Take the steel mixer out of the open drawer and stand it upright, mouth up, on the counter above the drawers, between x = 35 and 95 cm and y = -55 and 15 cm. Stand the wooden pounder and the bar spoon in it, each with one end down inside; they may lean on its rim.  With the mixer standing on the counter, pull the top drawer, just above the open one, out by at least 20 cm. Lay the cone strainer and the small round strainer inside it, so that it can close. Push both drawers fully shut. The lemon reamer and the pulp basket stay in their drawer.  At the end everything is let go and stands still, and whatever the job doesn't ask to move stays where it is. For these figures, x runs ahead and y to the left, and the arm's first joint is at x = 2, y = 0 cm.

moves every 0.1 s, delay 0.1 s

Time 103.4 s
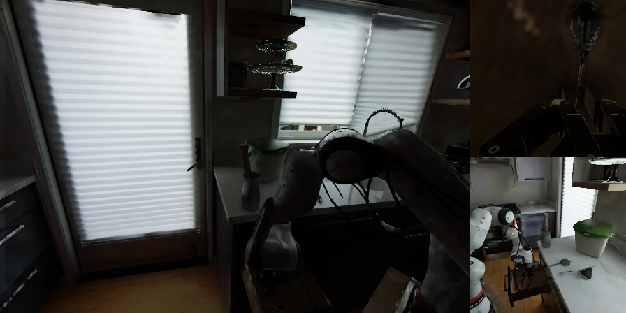C517 R541697401495600498411495454015e568533364

R498501497498500501490
R499498496
R499495495
R501486492497501501500
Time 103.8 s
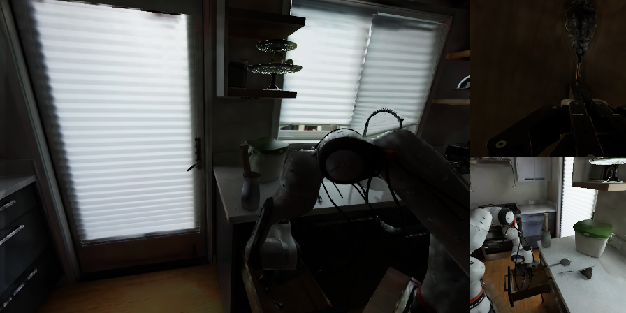C517 R540697401495600499411495454004e568533365

R502476490496501501497
R505465486494502503497
R508455483492503503497
R510454482492503504497
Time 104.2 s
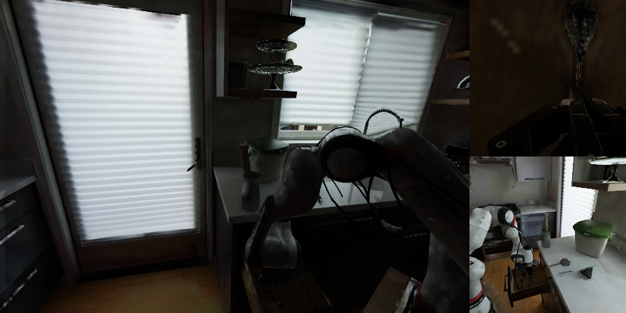C517 R540695400494600497411493455004e569530364

R511456482492503503497
R511466485494503502497
R510476487495502501497
R509483489496502501497
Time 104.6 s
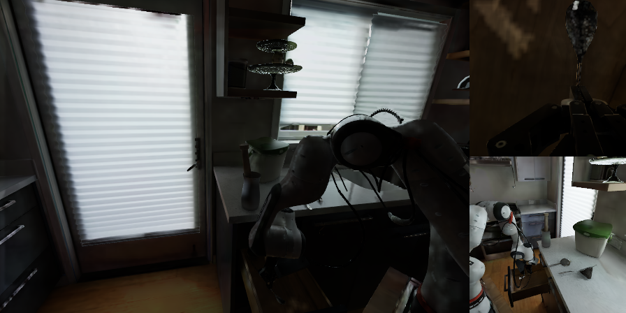C517 R541687398491599492411489456004e574523363

R507488490497502500497
R506489492497502500497
R505489492497502500497
R504489494
